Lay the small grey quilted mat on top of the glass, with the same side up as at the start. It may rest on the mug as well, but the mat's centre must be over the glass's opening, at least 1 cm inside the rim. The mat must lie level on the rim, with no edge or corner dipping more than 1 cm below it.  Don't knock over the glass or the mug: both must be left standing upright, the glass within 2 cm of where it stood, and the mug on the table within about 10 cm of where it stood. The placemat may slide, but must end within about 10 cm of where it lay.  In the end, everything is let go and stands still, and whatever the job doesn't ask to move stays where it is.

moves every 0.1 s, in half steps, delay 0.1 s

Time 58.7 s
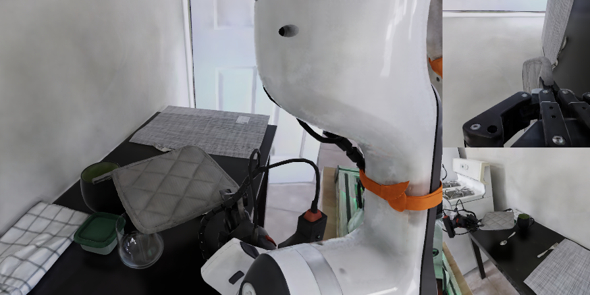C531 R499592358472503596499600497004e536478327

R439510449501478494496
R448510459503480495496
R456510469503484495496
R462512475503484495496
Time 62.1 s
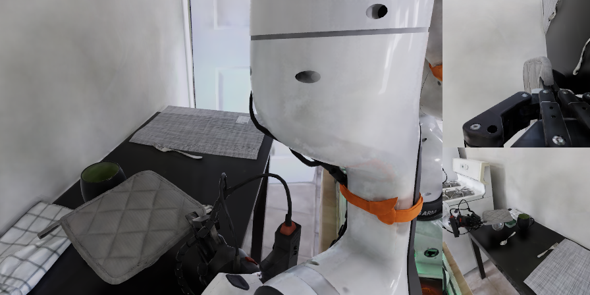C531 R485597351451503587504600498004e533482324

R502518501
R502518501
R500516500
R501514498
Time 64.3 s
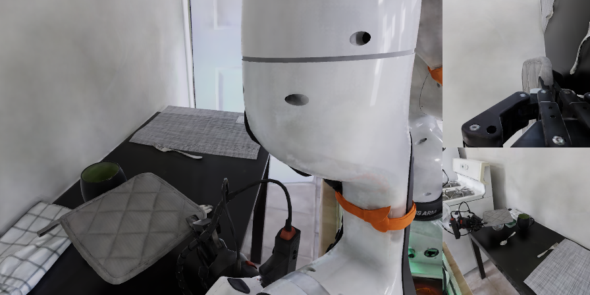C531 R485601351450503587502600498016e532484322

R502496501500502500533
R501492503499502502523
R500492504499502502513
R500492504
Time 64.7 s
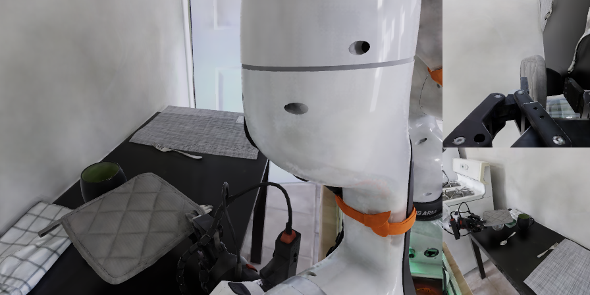C531 R485601350450503587502600498048e531485322

R501492505
R501492505
R502492504
R501492503
R502494501
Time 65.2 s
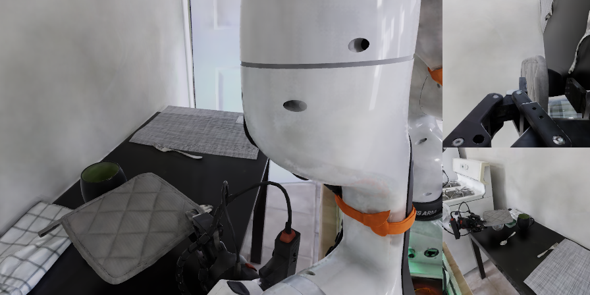C531 R484601350451503587501600498049e532485322

R502496501
R503498502
R515500483
R526500464
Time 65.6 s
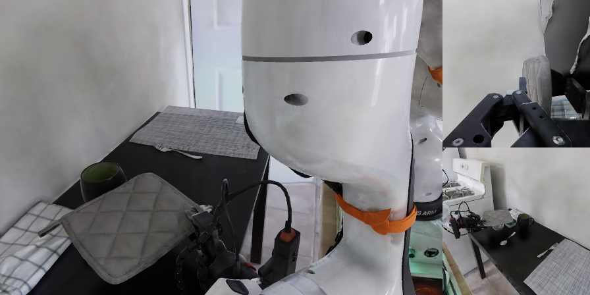C531 R485600350451503587501600497049e532484322

R536490440
R539480428
R533474429
R531448430
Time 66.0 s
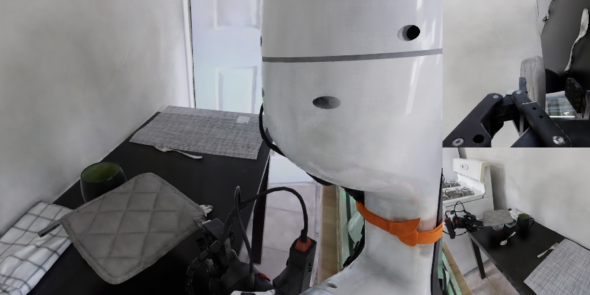C531 R491599343451504587502600496049e535483320

R529426433
R518434450
R508452467
R500474484
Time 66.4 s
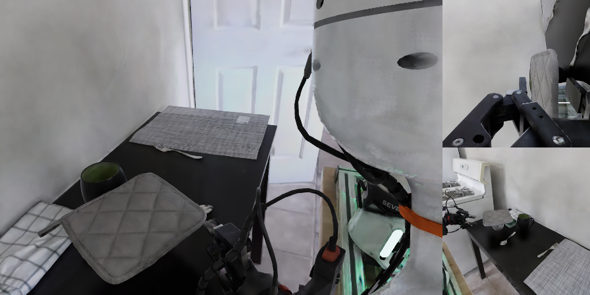C531 R494591335451504587501600496049e539480319

R500488496
R501494498
R501496498
hold
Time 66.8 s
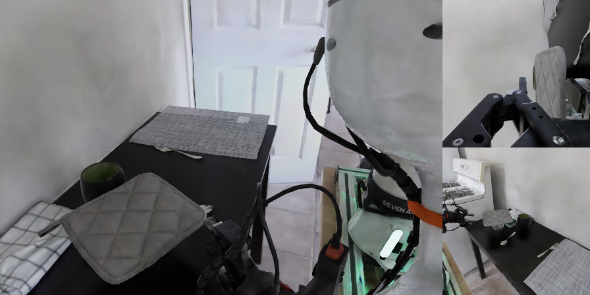C531 R494590335451504587501600496049e541478320

R502500497
R502502497
R502504497
R501504498
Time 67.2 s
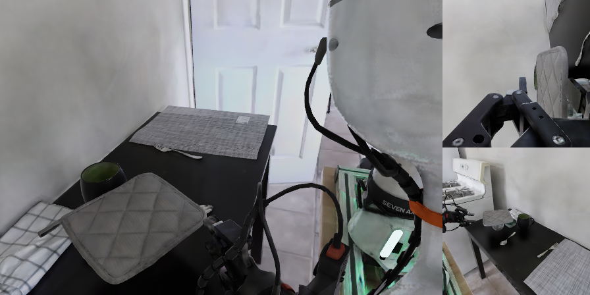C531 R494589335451503587501600497049e541479320

hold
hold
hold
hold
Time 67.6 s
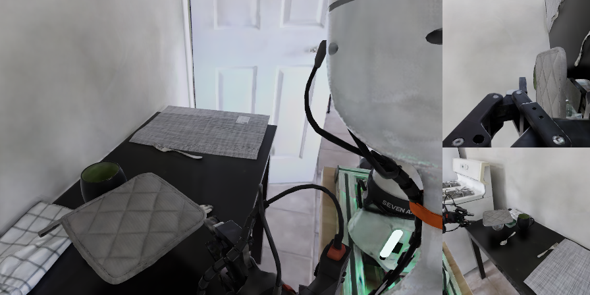C531 R494590335451503587502600498049e541479319

hold
hold
hold
hold
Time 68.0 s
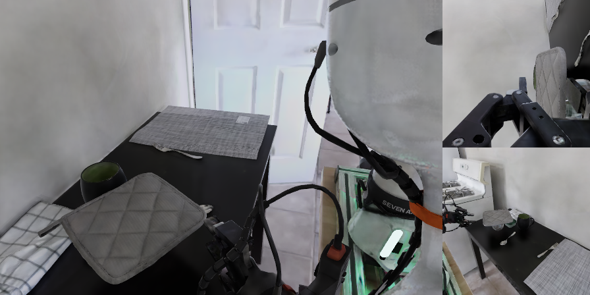C531 R494590335451503587502600498049e541479319

hold
hold
hold
hold
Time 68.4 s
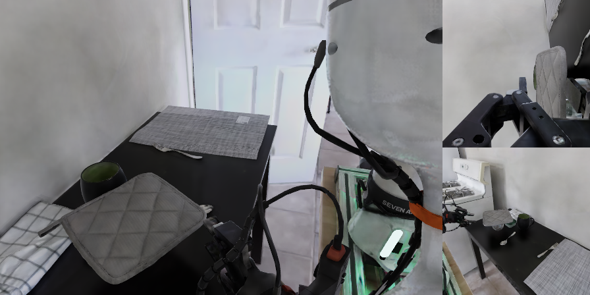C531 R494590334451503587502600498049e541479319

hold
hold
hold
hold
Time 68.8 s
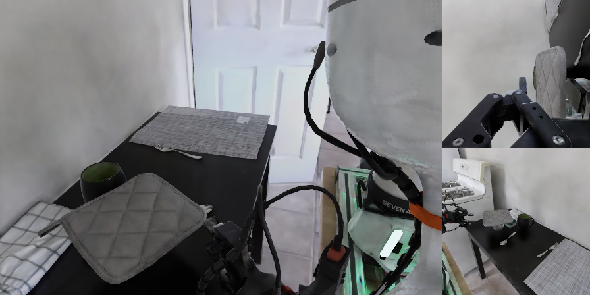C531 R494590334451503587502600498049e541479319

done
